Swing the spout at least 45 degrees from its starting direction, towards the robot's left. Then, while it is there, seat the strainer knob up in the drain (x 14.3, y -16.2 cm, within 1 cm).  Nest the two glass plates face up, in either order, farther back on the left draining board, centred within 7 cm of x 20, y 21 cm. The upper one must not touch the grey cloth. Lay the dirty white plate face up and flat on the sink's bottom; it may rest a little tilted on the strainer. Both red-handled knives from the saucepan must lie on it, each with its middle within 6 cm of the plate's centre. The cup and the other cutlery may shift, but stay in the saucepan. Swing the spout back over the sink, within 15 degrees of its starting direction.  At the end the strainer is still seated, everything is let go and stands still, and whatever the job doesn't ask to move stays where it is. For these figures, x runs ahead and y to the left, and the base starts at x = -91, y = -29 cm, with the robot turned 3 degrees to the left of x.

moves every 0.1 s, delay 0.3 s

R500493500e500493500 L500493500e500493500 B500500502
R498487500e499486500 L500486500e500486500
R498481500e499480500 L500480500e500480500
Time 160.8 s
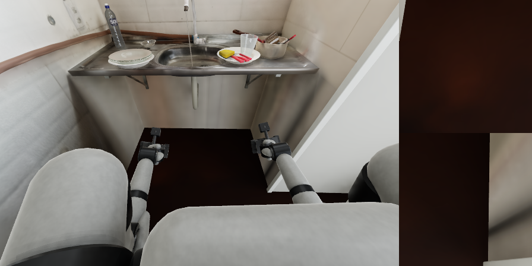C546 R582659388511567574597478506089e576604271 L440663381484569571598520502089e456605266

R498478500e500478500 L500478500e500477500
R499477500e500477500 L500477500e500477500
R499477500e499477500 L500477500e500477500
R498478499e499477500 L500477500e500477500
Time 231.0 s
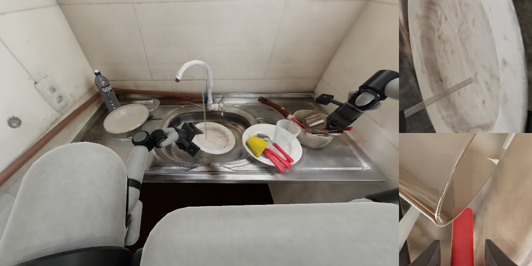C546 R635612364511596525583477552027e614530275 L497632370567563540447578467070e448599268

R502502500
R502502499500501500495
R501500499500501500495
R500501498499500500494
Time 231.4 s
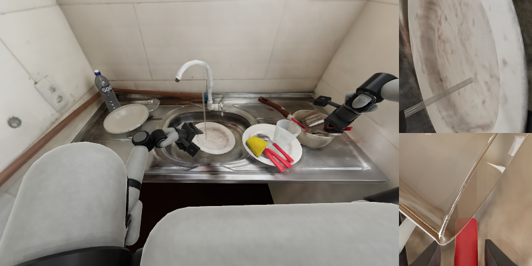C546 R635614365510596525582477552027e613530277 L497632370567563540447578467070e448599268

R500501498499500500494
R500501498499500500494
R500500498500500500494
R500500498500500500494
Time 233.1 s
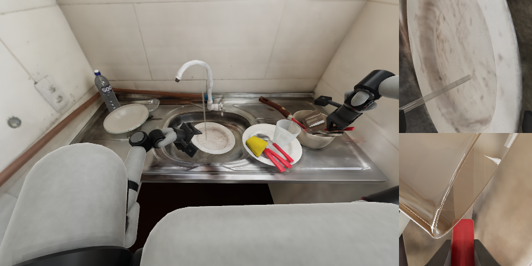C546 R635612363514597520585478549013e613528277 L495630368567563540447578467070e446599267

R500472482505502505490 L481463499495494494500
R492473494510503508490 L480473504492491490500
R490477499513504510490 L480481507490490488500
R491485503509503508490 L488489504494494493500
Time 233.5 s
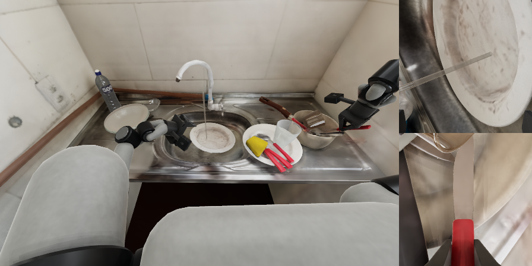C546 R638604354515597516586479547013e615524271 L488615366568560541451580465070e440597264

R483479510512502510490 L488490505494493493500
R482475509515503510490 L484485508492490489500
R487470505517506511490 L480480509490489486500e494496496
R492464508517506509490 L481479508490489487500e494496497
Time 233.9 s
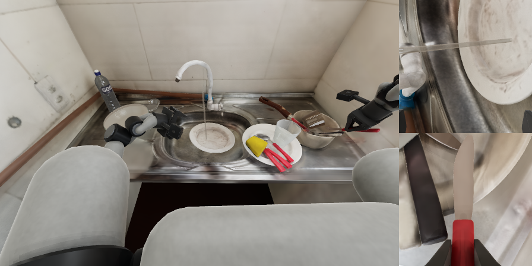C546 R635600351503596527591486540013e619523260 L482608368572554543468581451070e437596262

R492467507516504508490 L480480508490489488500
R488477501514504510490 L482478509491490487500
R489480499513505510490 L484480508491490486500
R494486500508503505490 L485479509491490486500
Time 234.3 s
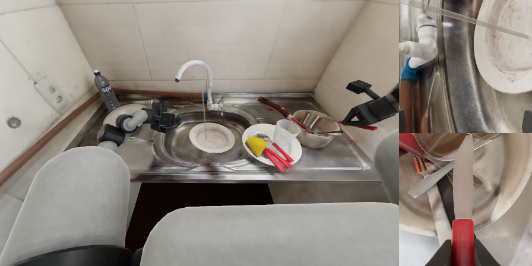C546 R630593352491589545595493531013e616510256 L474601372574547548490578438070e436596262

R499488503503501501490 L487479509490491485500
R499494503 L489479511490492485500
R499496502 L491478512491493485500
R500497501 L493476513491494484494
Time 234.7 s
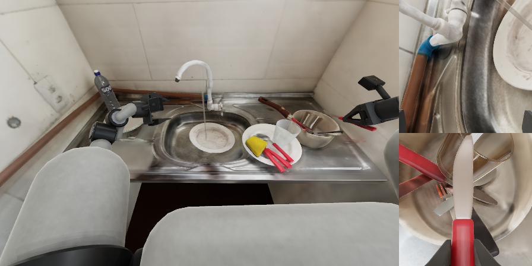C546 R627588351485581556597500526013e613504251 L467594375575540553514568428070e436596262

R500497501 L494477514490494484494
R499497501 L494479514490494484493
R499497501 L494480514490495484500
R500497501 L495480514490495483495
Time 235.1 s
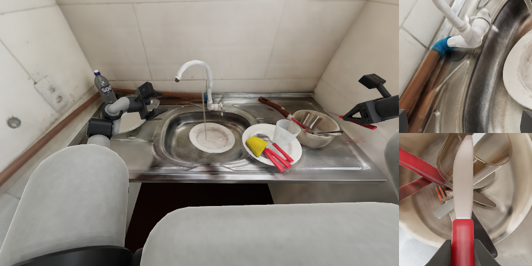C546 R627588352485581556597500526013e613504251 L463587380577532556535552422066e439596265

R500498500 L496479514490495483500
L498485509495497490500
L497486509496497491493
L496487510494497489493
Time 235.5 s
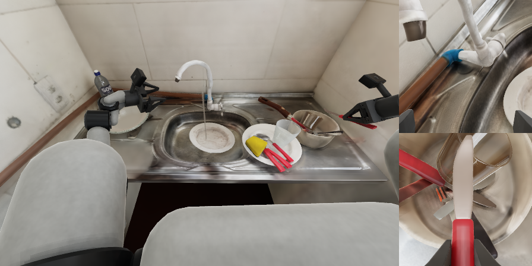C546 R626587352485581556597500526013e613504251 L461581385578523558551530419058e441595270

L495485510494496489500
L498488507497498494500
L498490506498498495500
L498491506497498494500
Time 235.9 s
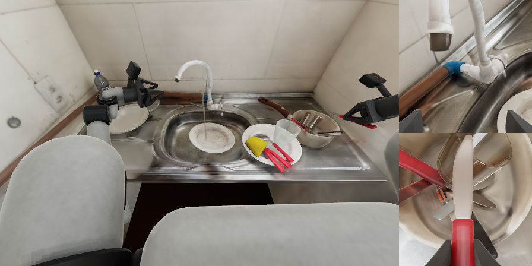C546 R626587352485581557597500526013e613504251 L459577388579517559557515420050e443594274

L497490507497497493500
L497489507497497493500
L497489507496497493500
L497491506497498495500
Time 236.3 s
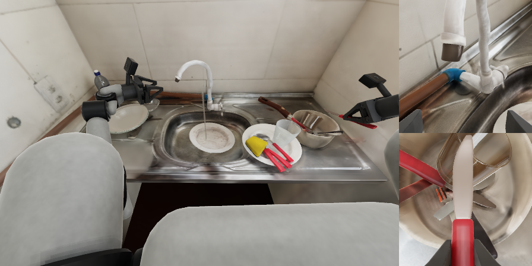C546 R626587352485581557597500526013e613504251 L459575390578514560560508420050e444593276

L498493504499498497500
L499495503
L500496502
L500496501
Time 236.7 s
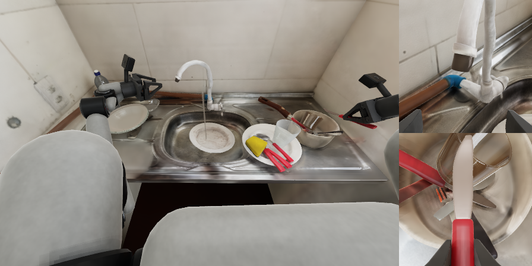C546 R626587352485581557597500526013e613504251 L458573391578512562562500422050e445592278

L500496501e496497500
L499497501e496497499
L499498500
hold
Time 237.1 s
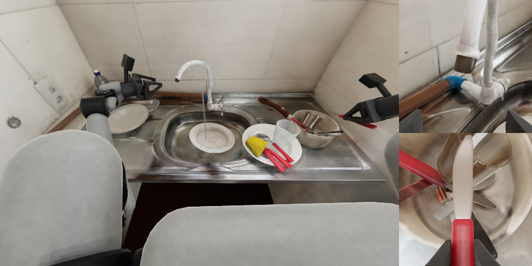C546 R626587352485581557597500526013e613504251 L458572392577511563563499422050e445592278

hold
R486497507503497500490
R473496513505494499490
R465495516506492499490
R478496511504495499490
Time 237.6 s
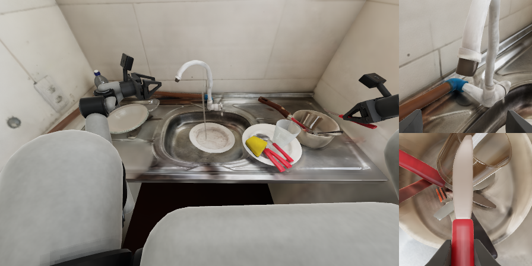C546 R626587352484581557596500526013e613504251 L457572392577510563563499423050e444592278

R479497511504495499490
R474497513505494498490
R465496517506492499490
R478499510503495500490
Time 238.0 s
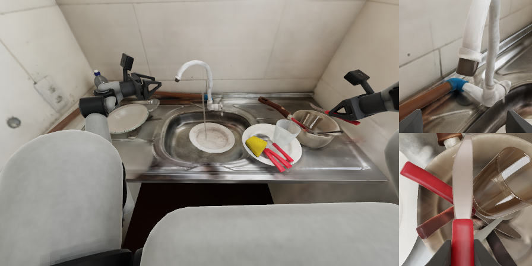C546 R615586357480577560594498534013e614505252 L457572392577510563563499423050e444592278

R479500509503496500490
R473499512504494499490
R465498515506492499490
R478502508503495499490
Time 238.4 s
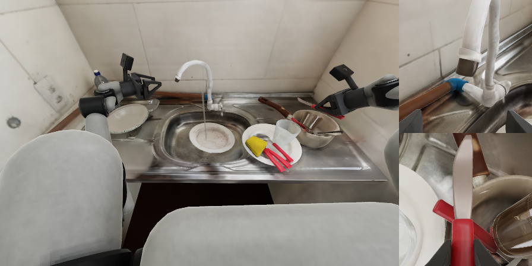C546 R604584362475573564591495541013e616508254 L457572392577510563563499423050e444592278

R479503508503496499490
R473499513504494499490
R464497515505492500490
R477502508503495500490
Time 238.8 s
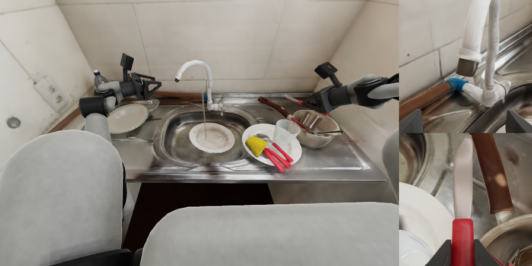C546 R594582367471569566587491548013e617514256 L457572392577510563563499423050e444592278

R478502508503496500490
R473500512504495499490
R464497516506493500490
R476500509504495500490e498518510
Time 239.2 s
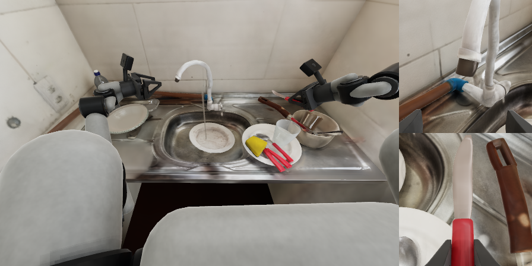C546 R583581372466565567583488554013e619523259 L457572392577510563563499423050e444592278

R476503508502496500490e496515512
R473498513503496498490
R467493518505495499490
R466507511501497499490
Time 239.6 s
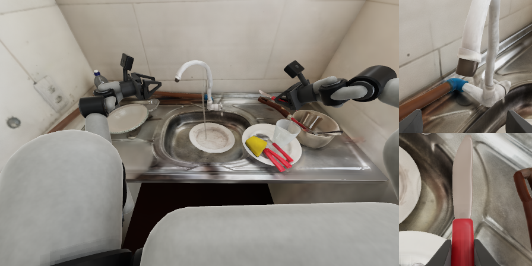C546 R571584375460563567578485560013e619535264 L457572392577510563563499423050e444592278

R468515507497499498490
R467515507497500498490
R480505506
R481507505499500499490
